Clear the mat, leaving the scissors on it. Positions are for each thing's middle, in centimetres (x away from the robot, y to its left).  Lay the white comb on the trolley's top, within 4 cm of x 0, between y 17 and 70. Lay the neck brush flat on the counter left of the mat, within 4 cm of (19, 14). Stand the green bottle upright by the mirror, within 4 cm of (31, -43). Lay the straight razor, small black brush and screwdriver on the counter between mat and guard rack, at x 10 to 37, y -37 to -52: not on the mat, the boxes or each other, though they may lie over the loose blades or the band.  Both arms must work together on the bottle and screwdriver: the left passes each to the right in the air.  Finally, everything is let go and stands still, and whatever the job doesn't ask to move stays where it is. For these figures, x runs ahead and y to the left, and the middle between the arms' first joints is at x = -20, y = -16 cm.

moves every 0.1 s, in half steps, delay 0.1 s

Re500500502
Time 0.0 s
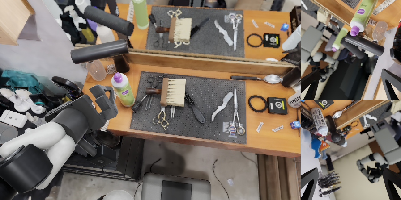C566 R590600282509563577418461541089e613627185 L464602297512564576413543478089e418628209

R501498506e503500506
R502496512502498502500e505498509
R504496518502496502500e508498515
R501494524502494504500e511498519
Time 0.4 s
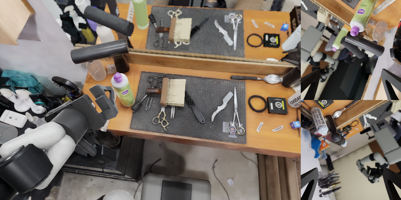C566 R590600283509563577418461541089e614627186 L464602297512564576413543478089e418628209

R500490528504492503500e513496525
R498488533504492503500e516494528
R497488537504492503500e516492532
R493486541504490501500e519490536
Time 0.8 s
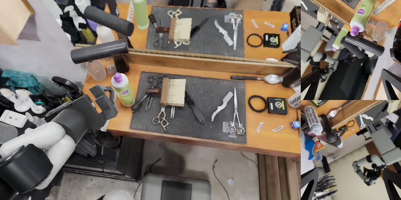C566 R591600288504562578417459537089e616626191 L464602297512564576413543478089e418628209

R492486543506488501500e519486538
R490484546506488501500e519484540
R488484548504488501500e520482544
R482482549504486499500e520476546
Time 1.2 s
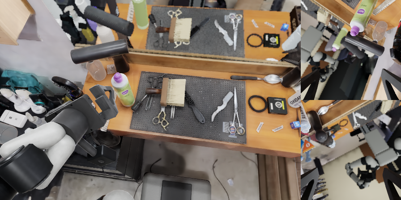C566 R590599297498561579415457531089e620624198 L464602297512564576413543478089e418628209

R478482549504484498500e518472546
R476484547504484498500e518470544
R474484546503484496500e516466542
R469484544503484496500e514462543
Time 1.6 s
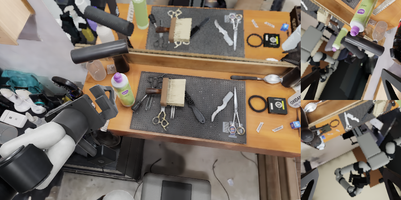C566 R586598307490561579412457522089e623619207 L464602297512564576413543478089e418628209

R465486543501484494500e512458543
R465486539501484492500e511456541
R462486535501482492500e509452537
R462490531501482490500e506450531
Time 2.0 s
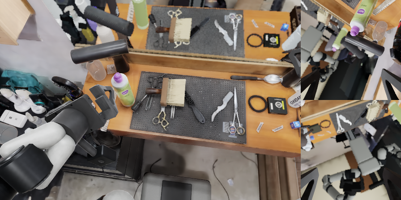C566 R579598316484563576409461512089e626611215 L464602297512564576413543478089e418628209

R463494527501484490500e504448528
R465494523500486488500e501448524
R466500517498486488500e499446520
R465502511498484488500e498446516
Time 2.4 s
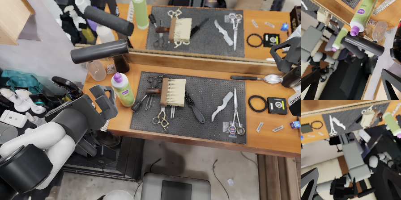C566 R572600321480566573405469503089e626602221 L464602297512564576413543478089e418628209

R469504506498486486500e496446513
R472508502498486486500e493448509
R476508499498488486500e493448505
R479512495496488486500e490450501
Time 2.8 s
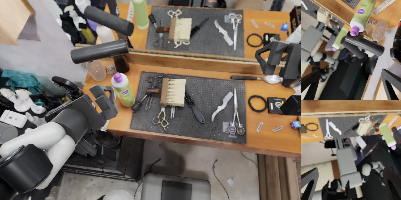C566 R566603322480570569403477495089e625592223 L464602297512564576413543478089e418628209

R481512490496488486500e490452499
R484512488496490486500e489454495
R490512485496492486500e489458491
R494512483496492488500e489462489
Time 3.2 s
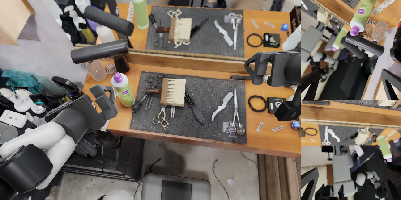C566 R562609320482575563402487488089e624583223 L464602297512564576413543478089e418628209

R496514484496492488500e490464487
R498518482496492488500e490468487
R500512482497494490500e490472485
R502508484499496492500e490474485
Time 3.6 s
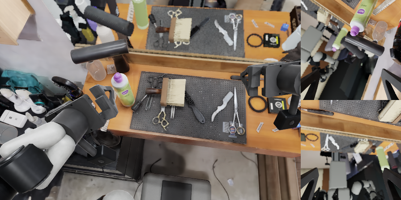C566 R562614316485579559402494483089e622577221 L464602297512564576413543478089e418628209

R502514482497496492500e492478485
R504512485497496494500e492482487
R500508486498496496500e493484489
R503506490499498496500e495488491
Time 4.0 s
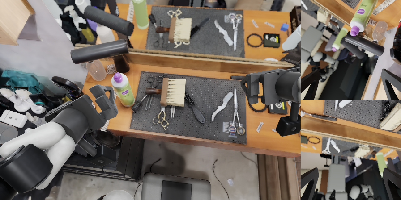C566 R562616313488581557402498481089e620573219 L464602297512564576413543478089e418628209

R501504492499498496500e495490493
R501502496e498494496
R498498496e498498498
hold
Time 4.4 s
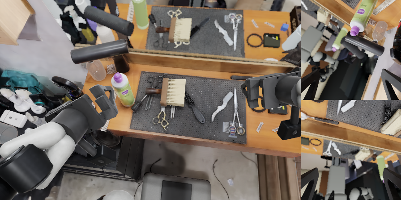C566 R563618311490582557402501481089e619572217 L464602297512564576413543478089e418628209

hold
R498504498
R496502499
hold
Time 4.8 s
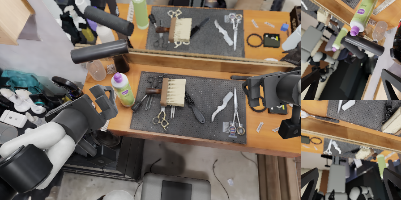C566 R564617312490582557402501481089e619571217 L464602297512564576413543478089e418628209

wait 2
Le500500502
L501498504e499500504
L501496510500504498500e497498510
L500496516e496498517
L501492520502506498500e495498523
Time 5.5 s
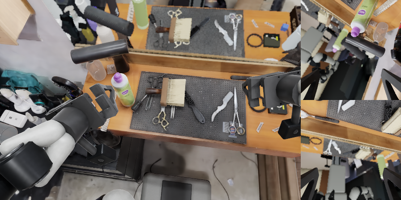C566 R563617312490582557402501481089e619571217 L464602298514565575413544478089e417628210

L503488526504508498500e494496529
L504484530504510498500e492494533
L504484534504510498500e491490537
L507482535504512498500e491488541
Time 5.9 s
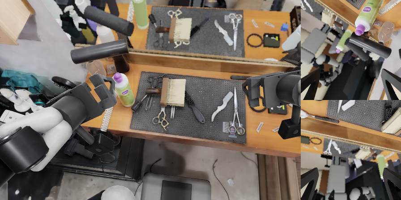C566 R563617312490582557402501481089e619571217 L465601303518564574413546482089e416627215

L511482537504512498500e492486543
L513480541502512500500e490482548
L516482542502514500500e490478550
L516482542502514502500e492474549
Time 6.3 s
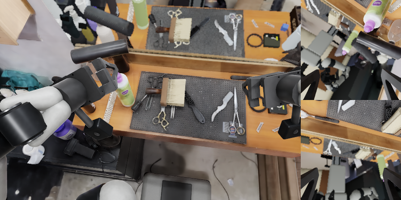C566 R563617312490582557402501481089e619571217 L467599312526564572413548489089e414624225

L518482542502514502500e494470547
L522484542501516504500e494466549
L524486541501516504500e496462549
L525486539501514506500e496458547
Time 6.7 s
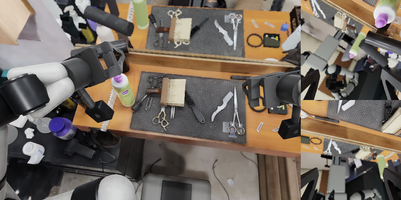C566 R563617312490582557402501481089e619571217 L471598321533566568412547497089e413619234

L525488537499514508500e498454545
L524490533497514510500e499450540
L524492529497514510500e501448536
L521494525498514512500e502446532
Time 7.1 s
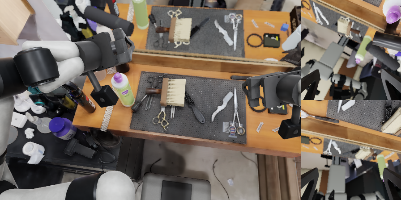C566 R563617312490582557402501481089e619571217 L476599328536570562410543504089e412610243

L519500524498512514500e503444526
L515500520498510514500e505442522
L512504515496510515500e506442517
L506508511494508517500e506444513
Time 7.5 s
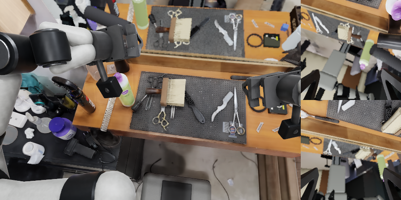C566 R563617312490582557402501481089e619571217 L480602332534576555407535510089e413600248

L503510506494508517500e507444507
L498508502496508517500e506446501
L492510499496506517500e508448497
L485514496494504517500e507450493
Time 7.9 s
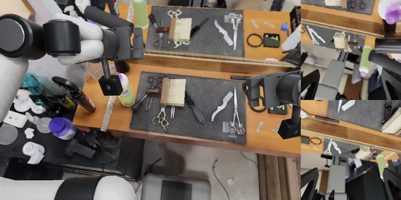C566 R563617312490582557402501481089e619571217 L481606333529582549404526513089e414591250

L481516492494504517500e509452491
L479514491494504517500e508456487
L476514487494502517500e508458485
L474512485496502515500e506462483
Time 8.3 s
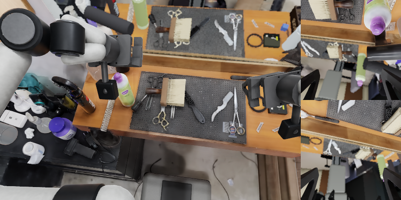C566 R563617312490582557402501481089e619571217 L477612331519589542402514515089e416581248

L472512485496502513500e506466481
L470516484494500513500e506470481
L472512484496500513500e506474483
L474506485497500510500e506476481
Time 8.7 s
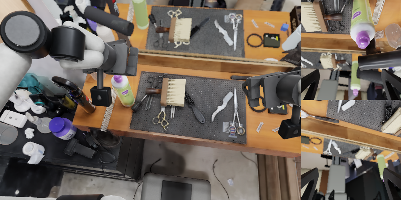C566 R563617312490582557402501481089e619571217 L473616327512592537401507515089e417576245

L476508485495500509500e504480483
L478508487497500506500e504484487
L483502492499500506500e502488488
L487504492e503490492
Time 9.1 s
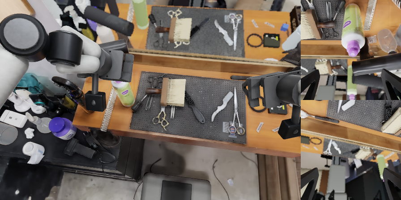C566 R563617312490582557402501481089e619571217 L468619324506594534401501515089e418572242

L491502495e501496494
L496498499e500498498
hold
L501504496
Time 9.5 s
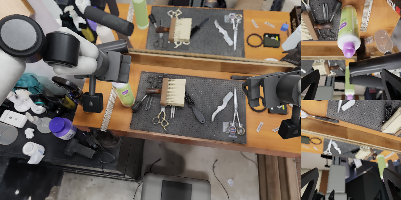C566 R563617312490582557402501481089e619571217 L466619324505594534401500514089e418570241

L501504496
hold
hold
hold
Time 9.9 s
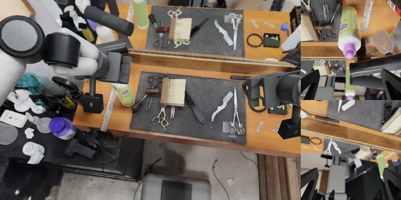C566 R563617312490582557402501481089e619571217 L467619323505594534401500514089e418571240

hold
L502514504500500500466
L503528508500500500466
L508548513498498500479
L511560519
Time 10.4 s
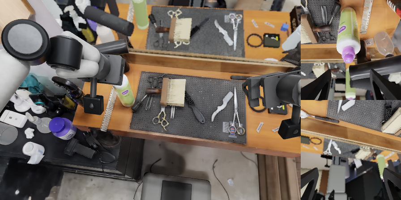C566 R563617312490582557402501481089e619571217 L466623324504594534401499515054e418572241

L512560519
L510556515
L508540513
L509530511
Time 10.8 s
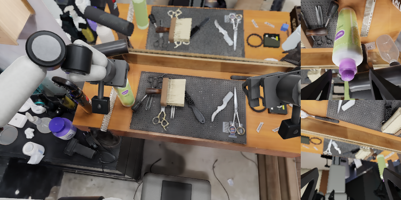C566 R563617312490582557402501481089e619571217 L467633327503594534401498514053e417577245

L507516507
L505508505
L502502504502498498460
L502502504500498498460
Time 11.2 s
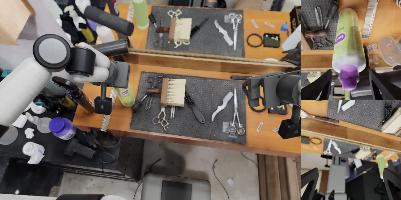C566 R563617312490582557402501481089e619571217 L467636328503594533401498515053e417578246

L504502503500500498460
L502500502500500500475
L500500502500498500475
L500500502500500500475
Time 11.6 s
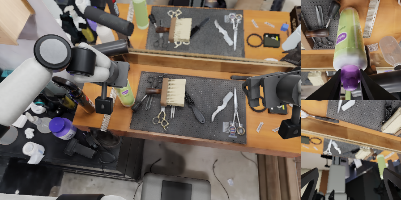C566 R563617312490582557402501481089e619571217 L468636328504594534401499515026e417578246

L498484502
L500466500
L500444500
L500428502
L499444504
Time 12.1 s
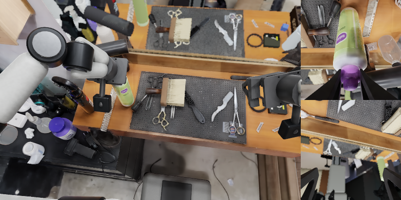C566 R563617312490582557402501481089e619571217 L468630328504595532401499514026e418578247

L500466502
L500484500
L500490500
L498494500
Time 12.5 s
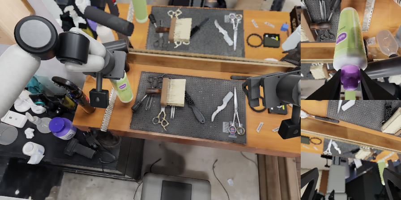C566 R563617312490582557402501481089e619571217 L468625329504594533401499514026e418576247

L500494500
L500494500
L498494500
L498494500
L500496500
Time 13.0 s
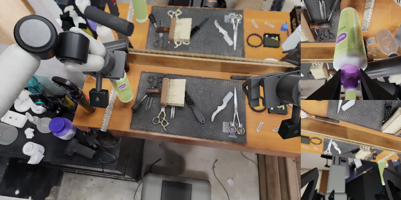C566 R563617312490582557402501481089e619571217 L468625329504594533401499514026e418576247

hold
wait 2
R492504501504498501500 L512490498
R486508502508498503500 L524484497
R472518504515496506500 L548474494
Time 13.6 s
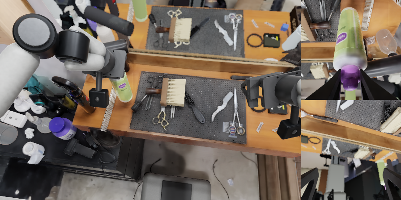C566 R562618312488581558402501479089e620572217 L468623328503594533401498515026e419575247

R465522507519494508500 L561468492
R470522502515494506500 L554472495
R472522500515494504500 L556476497502502498490
R467510506523494503500 L566480495500506498490
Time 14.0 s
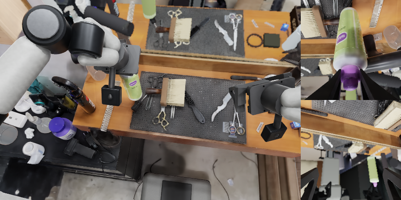C566 R556623312483573566403498476089e620572215 L478617327503594534401498515025e421575251

R463502511525494505500 L572482495500508498490
R463500511523494505500 L572488499500512498490
R463506507521492505500 L571494503500514500490
R460510505521492507500 L579500502500518498490e538498543
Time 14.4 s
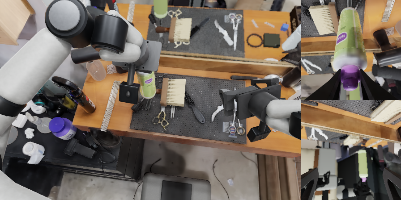C566 R550626314478562575404499473089e618571214 L491614327506594534402498521025e425576257

R472504506515494504500 L554500499500514498490e529488524
R472504504515494504500 L553494503502514498490
R469506508519494504500 L562494508502516500490
R462520501517494506500 L579502504500522500490
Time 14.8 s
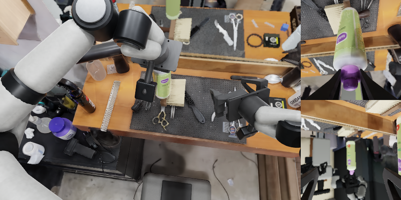C566 R545627315474553581405500469089e618573216 L501614326510594532404500529025e430576263

R474512503513496504500e492502519 L559504500500518502490e538488527
R482512502509498505500e490494515 L553504503500514502490e539482521
R485498510514498502500 L555496503502516500490
R481494509514496502500 L561494502502516498490
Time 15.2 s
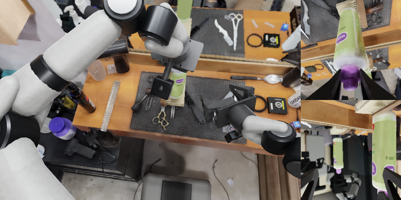C566 R539632314469546583406498466089e617575219 L513615327512595530408499540025e438575270

R484506502508498501500 L552500499500514498490
R495510505e490492513 L533500504500508500490e528490511
R498506502502500502500e487484510 L527500503502508500490e523486505
R499494504 L524498501502508500490
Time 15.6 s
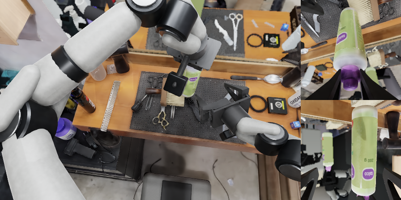C566 R536633314467540585407500464089e616576223 L523614328516594529413500549025e445575274

R495488507 L522502501500506500490
R496498502 L518504502500506500490
L516504502
Re489482506 L516504500500504500490
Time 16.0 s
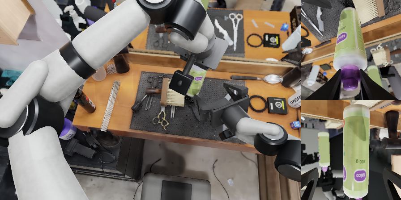C566 R535632315466539585407500463089e615574223 L527614328517594529415500552025e448575276

R501498504502502502500e485478506 L516504500500506500490
R496496502 L512504502
R496494502 L506502503e508492499
Le504490498
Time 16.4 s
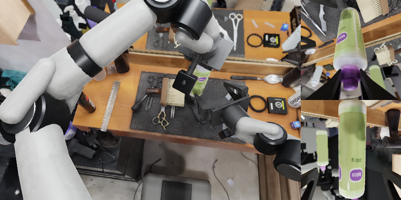C566 R535631315466538586407500463089e614572224 L530614328518594528416500554025e450575277

R502504500
L500504502
L500504502
L498504500
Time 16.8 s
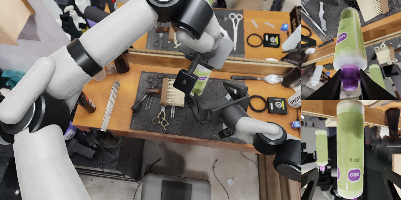C566 R535631315466538586407500463089e614572224 L530614328518594529416499555025e450574277

hold
hold
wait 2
R495500511
R493502521
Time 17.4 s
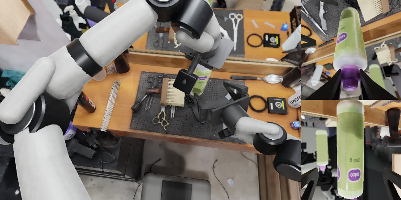C566 R535632315466538586407500464089e613572225 L530614328518594529416500555025e450574277

R487500536
R485500540
R484504534
R487508524e486498530
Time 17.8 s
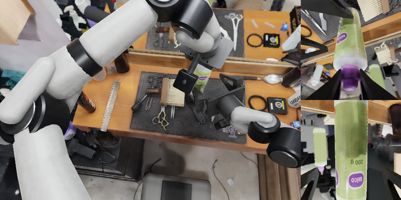C566 R532631322466537586407500463089e612573231 L530614328518594529416500555025e450574277

R491506521e487494524
R492496519
R492496515
R494496515
